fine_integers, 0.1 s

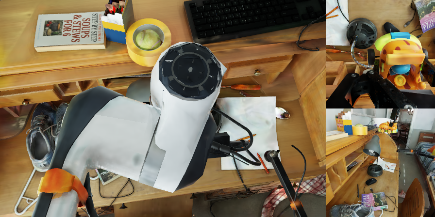R 474 -98 486, 21 2 -98, -5 100 1, 66. Camera 244 -69 1115, 36 -1 -93, -4 -100 0
47370,-9801,48618,-744,29255,173,6597

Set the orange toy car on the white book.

48500,-6096,49283,-866,29659,407,2613
